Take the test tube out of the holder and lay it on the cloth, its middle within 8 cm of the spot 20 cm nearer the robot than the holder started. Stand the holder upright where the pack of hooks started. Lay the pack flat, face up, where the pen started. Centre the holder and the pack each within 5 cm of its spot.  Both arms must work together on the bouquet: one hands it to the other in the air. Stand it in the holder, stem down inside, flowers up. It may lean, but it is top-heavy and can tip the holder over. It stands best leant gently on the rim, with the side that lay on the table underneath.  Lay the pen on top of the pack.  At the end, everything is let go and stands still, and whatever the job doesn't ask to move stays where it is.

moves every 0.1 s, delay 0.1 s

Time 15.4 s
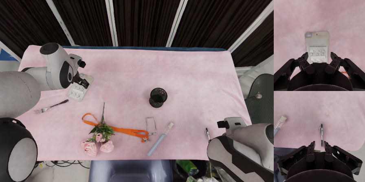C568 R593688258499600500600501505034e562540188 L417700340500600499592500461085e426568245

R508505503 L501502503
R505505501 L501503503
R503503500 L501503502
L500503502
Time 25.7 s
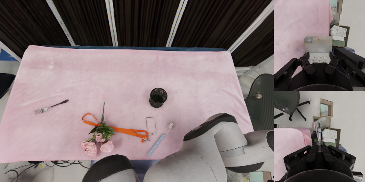C568 R645685215500600500498500400009e572540180 L599695250500600496501496400075e493585221

L514526512505503500490
L508518511505502501490
L507511509506502500490
L508505507506502500490
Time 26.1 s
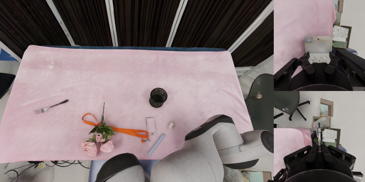C568 R645685215500600500498500400009e572540180 L602704251499600495500495400075e497595222

L508501506506502500490
L508499506506502499490
L508499506506502500490
L507499506505502500490
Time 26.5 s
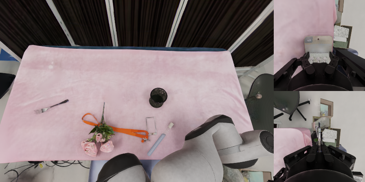C568 R645685214500600500498500400008e572540180 L603705251499600495500495400075e497596222

L507499506505502500490
L506500504504501500490
L504501502503500500490
L502501501
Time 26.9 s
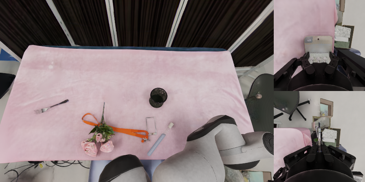C568 R645686214500600500498500400008e572540180 L604705252499600499498499400075e498596221

hold
hold
hold
hold
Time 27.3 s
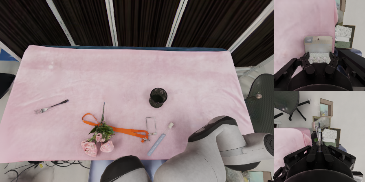C568 R645686214500600500498500400008e572540180 L604705252499600500498500400075e499597220

hold
hold
L500500500500500499514
L500500500500500499510
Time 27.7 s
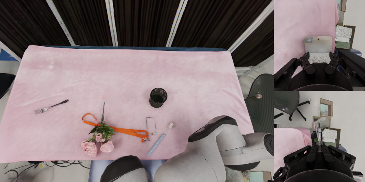C568 R645685214500600500498500400008e572540180 L604705253499600500499500400075e498597221

L499500499500501500510
hold
L498500499
L498500499
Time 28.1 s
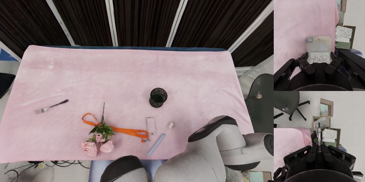C568 R645685214500600501498501400008e572540180 L605705253499600501499501400085e498596221

L498500499
L498500499
L498500499
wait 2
L499484500
L499470500
L486454509499497500495
L472443518499495500495
R490501508 L450445531499491501488
R480501516 L432451539498487501492
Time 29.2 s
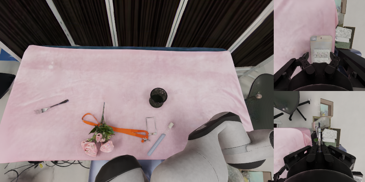C568 R645685214500600501498501400008e572540180 L603695257500600502500502400080e495590222

R461501531 L421459542497484501485
R446501543 L418464542497483500491
R435500552 L419467541498483500484
R430500555 L421468539498483499491
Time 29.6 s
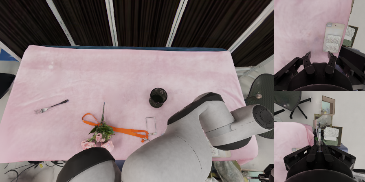C568 R635686223499600501499501400008e569540180 L583683274499600501514502401064e483576226

R429500554 L424467539499483499484
R430500552500502499492 L426466539499483498492
R434500550 L427465540499484498485
R437500549500503499492 L428465541499484498492
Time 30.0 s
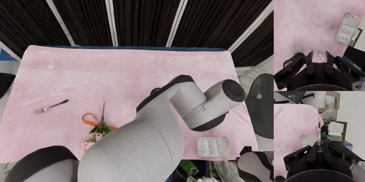C568 R614687239500600500500500400008e563539181 L560675290498600501530502405047e471565226

R448506541 L433469538498486498486
R459513533 L438472535498487498493
R476519521 L453492523498490498492
R488526512499503501492 L467510514498493498500
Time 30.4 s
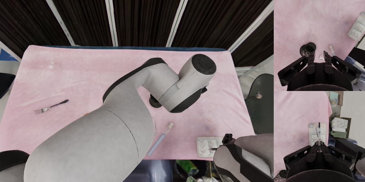C568 R599687251502600501499501400008e560539184 L540666305498600502544503410032e462559226

R495524506499503502492 L484522502497496498500
R497520505499502502492 L496527496497498498500
R498513505 L503520496498499497500
R499509506 L506512499498499497500
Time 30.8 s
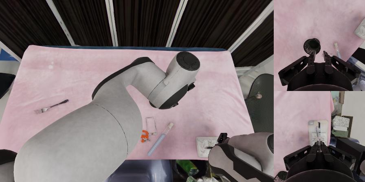C568 R597691252501600501499501400008e563540188 L532671307497600501548502412030e460558227

R500506507 L506505500499499497500
R500505507 L506501501499499497500
R500505507 L506500501499499497500
R500505506 L505500501499499497500
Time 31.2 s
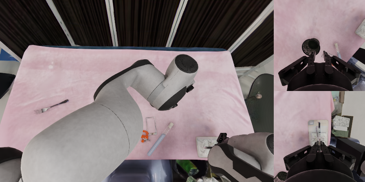C568 R597692252501600501498501400008e563540189 L533673307497600501548502412030e460559228

R499504504 L504500501
R499503503 L502500501
hold
hold
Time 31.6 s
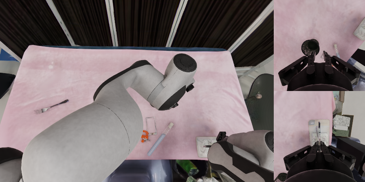C568 R597693254500600500497500400008e565541191 L534673307500600500549500413030e460559228

R500498499
R500498499
R500498499
R500498499
R500498499
R500498498
R500498498
R500498498
R500498498
R500498498
R500498498
R500498498
R499499498
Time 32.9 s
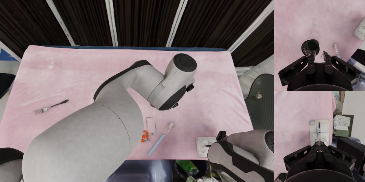C568 R597693254500600501497501400008e565541192 L534673307500600500548500413030e461559227

R499499498
R499500498
hold
hold
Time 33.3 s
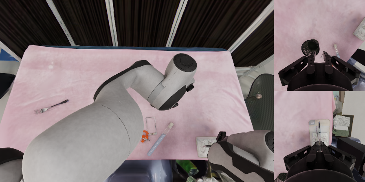C568 R597693254500600501497501400008e565541191 L534673307500600500548500413030e461559228

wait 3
R499509501499499500492 L502511502
R498518501499498500492 L504521503
R498523501 L504532504
R498527502499497500492 L505539505
R498527503 L504536505
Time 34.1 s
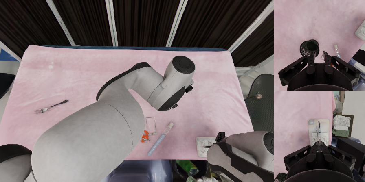C568 R596695253500600501498501400008e566541192 L534678307500600499549499413030e462561229

R499526503 L503529504
R501520504 L502520504
R502515505 L502514504
R503510506 L501507504
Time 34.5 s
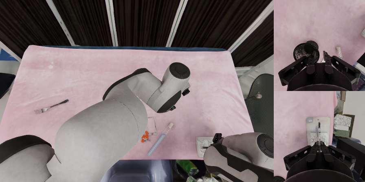C568 R595700252500600500499500400008e568543197 L535688307500600498549498413030e464566233

R503508507 L501502504
R503507507 L500500503
R502508506 L500499503
R502507505 L500499503
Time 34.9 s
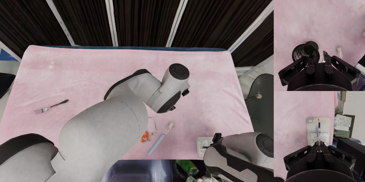C568 R596700253500600500500500400008e569544198 L535690308500600498549498413030e465567234

R501505503 L500499503
R501503501500500500522 L499499502502500501470
R500500500500500500522 L499499502502500501470
R500498499500500499522 L499500501501499501473
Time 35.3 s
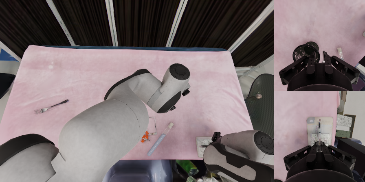C568 R596702254500600500500500400014e571545201 L535689308500600499548499412020e465567234

R499498499500500499511 L499500500501499501488
R499498499 L499501499500499501495
R499498499 L499501499500499501495
R500498499 L499500499500499500495
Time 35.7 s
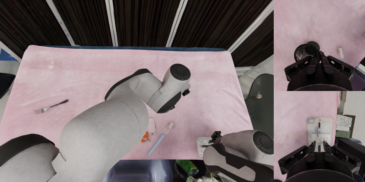C568 R596702254501600499500499400030e571545201 L535689309500600500548500412005e465567233

R500498499
R500498498
R500498499
R500498499
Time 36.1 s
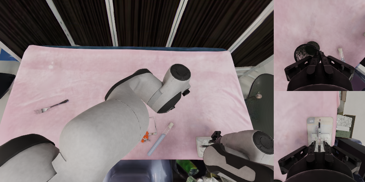C568 R596702254501600499500499400030e571545200 L535689309500600500548500412005e465567233

R499483499 L498486499
R498469499501499501500 L498472499
R482461505503494504500 L483462501
R465457510506488507500 L467453504
R440465518510479510500 L442456507
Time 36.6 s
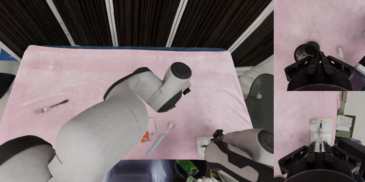C568 R595697256499600502501502400030e567543196 L534686310500600501549501413005e463565232

R421475523512472513500 L421462507
R409484526513468515500 L407473505
R405490528514466516500 L403480503497501499495
R407492531514466517506 L406486501497501498495
